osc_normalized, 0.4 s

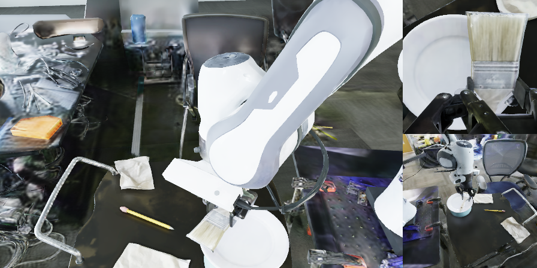R 399 31 126, -2 1 -100, 86 -51 -2, 52. Camera 406 464 633, 7 -82 -57, -100 -8 0

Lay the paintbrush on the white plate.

[-0.173, 0.172, -0.087, 0.004, 0.004, -0.019, 0.72]
